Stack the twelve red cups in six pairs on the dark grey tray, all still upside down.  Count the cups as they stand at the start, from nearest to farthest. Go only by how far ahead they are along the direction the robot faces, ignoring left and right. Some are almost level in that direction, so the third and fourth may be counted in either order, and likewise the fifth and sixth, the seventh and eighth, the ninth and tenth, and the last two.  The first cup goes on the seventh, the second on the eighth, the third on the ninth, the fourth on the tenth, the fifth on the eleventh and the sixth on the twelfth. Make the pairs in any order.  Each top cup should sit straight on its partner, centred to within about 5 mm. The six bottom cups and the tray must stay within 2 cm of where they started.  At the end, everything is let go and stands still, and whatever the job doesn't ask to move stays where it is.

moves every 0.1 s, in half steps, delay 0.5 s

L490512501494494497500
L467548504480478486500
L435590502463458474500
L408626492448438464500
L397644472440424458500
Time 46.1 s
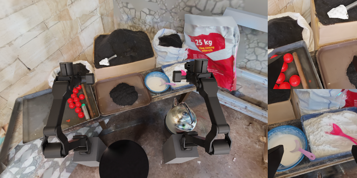C557 R574667385497564577600500504086 L420670383496566575600502503087

L396646451438414457500
L404636434441412460500
L423614430447420466500
L445586436458436474500
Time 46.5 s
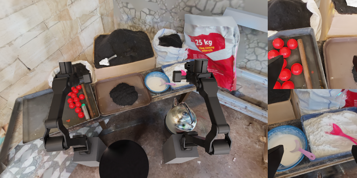C557 R574667385497564577600500504086 L410682383491579561597493524087

L471550459473460484500
L489518483489484494500
hold
hold
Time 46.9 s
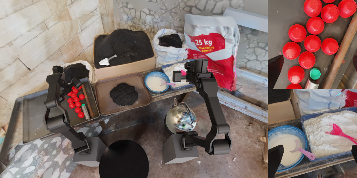C557 R574667385497564577600500504086 L390711372493598517563492577087

hold
hold
L503508500500500500460
L506516497500500500460
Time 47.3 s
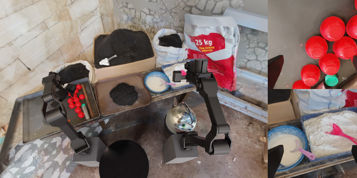C557 R574667385497564577600500504086 L384720365500600499542501591087

L507522496500500500474
L504522496
L501522499500500500510
L501522499
L500522500
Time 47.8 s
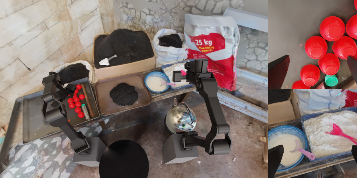C557 R574667385497564577600500504086 L385721365500600499542501591061

L500522500
L501522499
L501518499
L500512500
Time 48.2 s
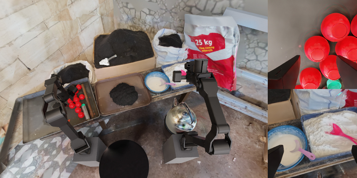C557 R574667385497564577600500504086 L386724364500600499543501591045

L500510500
L500506500500500500486
L501504499500500500486
L501500499500500500495
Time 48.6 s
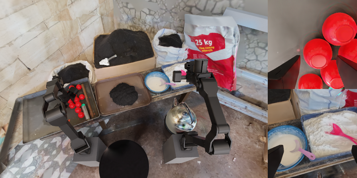C557 R574667385497564577600500504086 L386729364500600499543501591045

hold
L500494500
L500488500
L499478501
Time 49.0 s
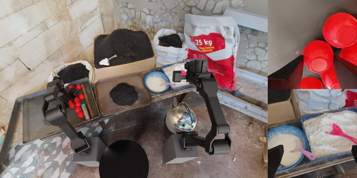C557 R574667385497564577600500504086 L386730364500600499543501591036

L500476500
L499474501
L500476503
L499478507
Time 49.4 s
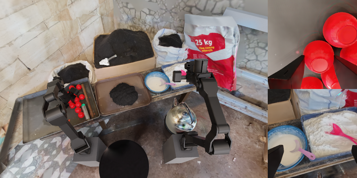C557 R574667385497564577600500504086 L386730364500600499542501591034

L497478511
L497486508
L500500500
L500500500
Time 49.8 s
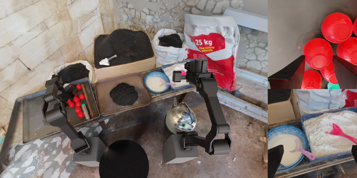C557 R574667385497564577600500504086 L386726364500600499542501591033

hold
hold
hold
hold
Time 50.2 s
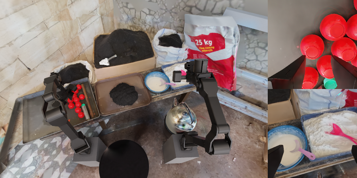C557 R574667385497564577600500504086 L385722366500600499542501591031

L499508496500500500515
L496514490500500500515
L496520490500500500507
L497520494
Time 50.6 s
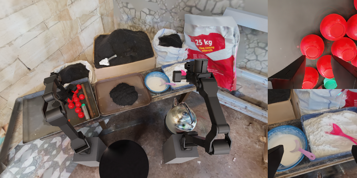C557 R574667385497564577600500504086 L385722366500600499542501591031

L497522497
L500522497
L500520500
L500518500
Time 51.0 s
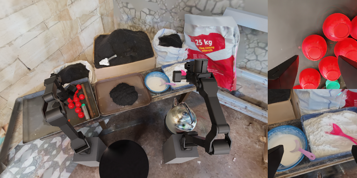C557 R574667385497564577600500504086 L385724365500600499542501591047

L501514501
L500510500
L501504501500500500486
L500502500500500500486
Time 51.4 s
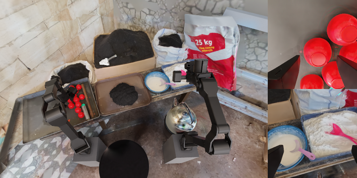C557 R574667385497564577600500504086 L384728364500600499542501591045

L500500500500500500495
hold
L500494500
L500486500
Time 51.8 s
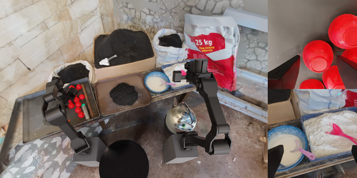C557 R574667385497564577600500504086 L384730364500600499542501591041

L500480500
L500476500
L500476503
L499476504
L499476507
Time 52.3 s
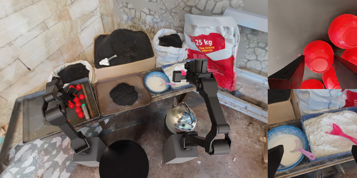C557 R574667385497564577600500504086 L384730364500600499542501591034

L497480508
L499488507
L500496503
hold
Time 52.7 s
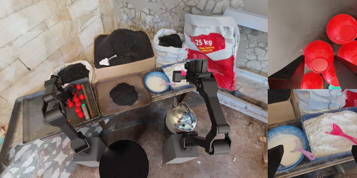C557 R574667385497564577600500504086 L384726364500600499542501591034

hold
hold
L496498507
L490494524500502500500
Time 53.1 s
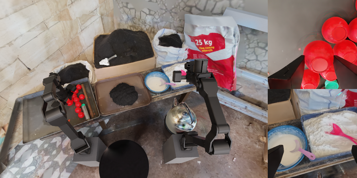C557 R574667385497564577600500504086 L384722365500600499542501591034

L483492548
L478492563500504500500
L477494573500506500500
L478498572500506500500
L481500566500506500500
L487504552
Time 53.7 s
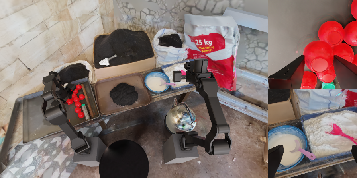C557 R574667385497564577600500504086 L383722369500600499542501591034

L493504532
L498502513
hold
hold
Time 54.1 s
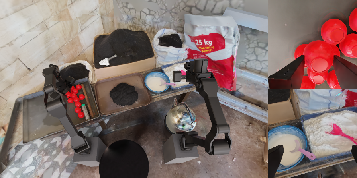C557 R574667385497564577600500504086 L378721383500600499545501589034

hold
hold
L497502506
L494506511
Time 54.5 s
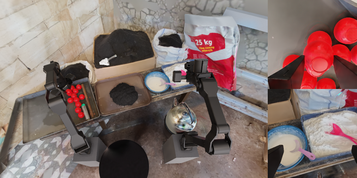C557 R574667385497564577600500504086 L377722388500600499547501588034

L494510508
L499512504
L501510501
L500510500
L500512500
L500510500
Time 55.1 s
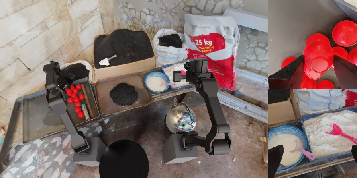C557 R574667385497564577600500504086 L376723390500600499547501588034

L500506500
L500506500
L500504500500500500513
L500502500500500500513
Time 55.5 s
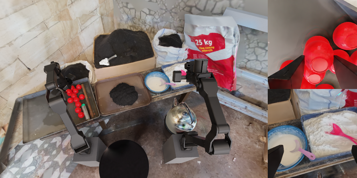C557 R574667385497564577600500504086 L376725390500600499547501588034

L501500499500500500507
L501496499
L501488499
L500480500
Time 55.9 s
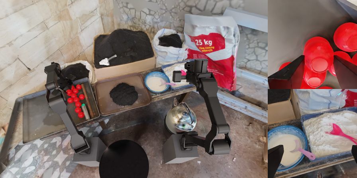C557 R574667385497564577600500504086 L376726390500600499547501588034

L501484499
L504492496
L506496494
L507494493
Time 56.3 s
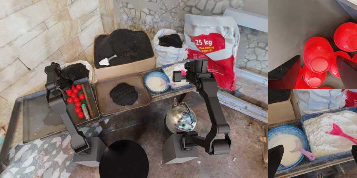C557 R574667385497564577600500504086 L376726390500600499547501588045

L506494497
L504498499
hold
hold
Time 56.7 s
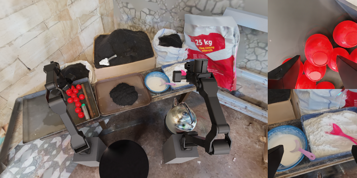C557 R574667385497564577600500504086 L376723389500600499547501588045

hold
hold
L503498497
L514498486500504500500
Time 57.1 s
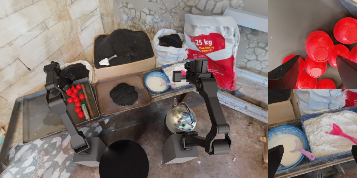C557 R574667385497564577600500504086 L377723389500600499547501588045

L530498473500506500500
L543502458499508499500
L550504448500508500500
L554508441500510500500
L551512438500510500500
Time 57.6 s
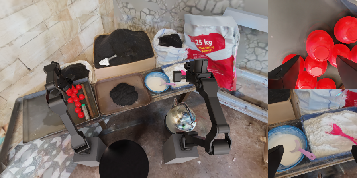C557 R574667385497564577600500504086 L378723388500600499547501588045

L547514440499508499500
L536512451
L523508469500504500500
L510504487
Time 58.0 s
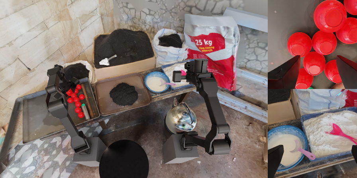C557 R574667385497564577600500504086 L386723379500600499551501586045

hold
hold
hold
hold
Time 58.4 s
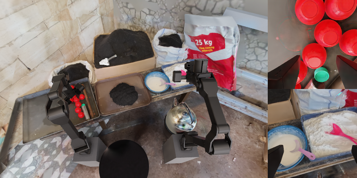C557 R574667385497564577600500504086 L395724369500600499555501583045

L503506494
L507514493
L506520494
L503522497
L501520499
L501518501
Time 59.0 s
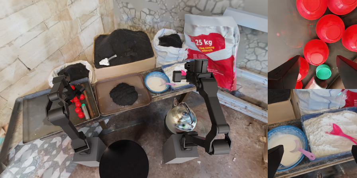C557 R574667385497564577600500504086 L395725368500600499556501583045

L501512501
L500508500
L500504500500500500486
L500504500500500500486
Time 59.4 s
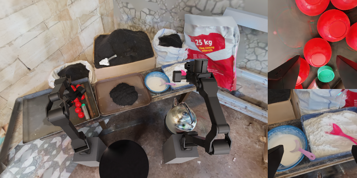C557 R574667385497564577600500504086 L396728367500600499556501583045

L500502500500500500495
hold
L501494499
L501488499
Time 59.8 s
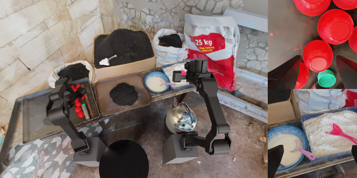C557 R574667385497564577600500504086 L396730367500600499556501583040

L500480500
L499476501
L500474503
L499474504
L499476507
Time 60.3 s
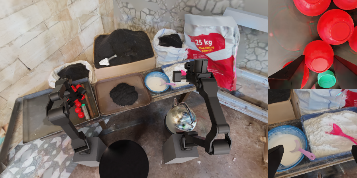C557 R574667385497564577600500504086 L396730367500600499556501583033

L497478511
L497486508
L499496501
hold
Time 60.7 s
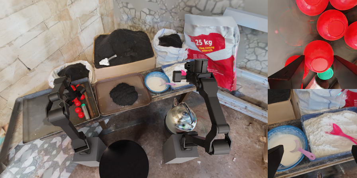C557 R574667385497564577600500504086 L396726367500600499556501583033

hold
hold
hold
L499498507500496500500
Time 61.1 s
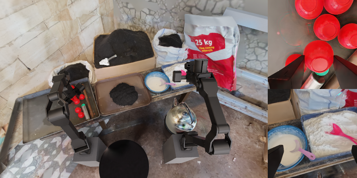C557 R574667385497564577600500504086 L396722368500600499556501583033

L491492525500486500500
L481488547500472500500
L475486563501462499500
L473486572501456499500
L471490573501452499500
L473496569499452499500
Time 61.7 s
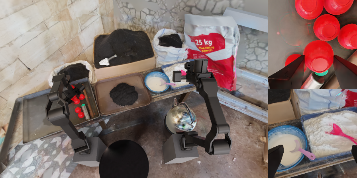C557 R574667385497564577600500504086 L395722369500600499555501584033

L475500561499458499500
L481502547500466500500
L488502528500478500500
L496500513501490499500
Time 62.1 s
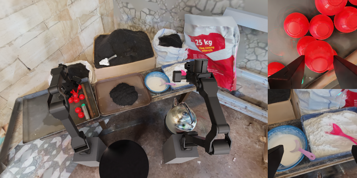C557 R574667385497564577600500504086 L391720382500600499531501595033

hold
hold
hold
hold
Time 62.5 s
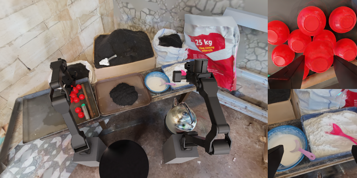C557 R574667385497564577600500504086 L386720392500600499504501600033

L497506508
L494512514
L497518511
L499520504
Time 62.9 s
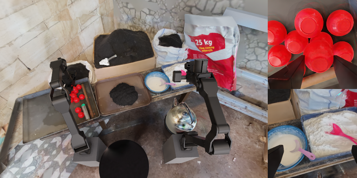C557 R574667385497564577600500504086 L386720393500600498501502600033

L500514500
L500514500
L501516499
L501512499
L500510500
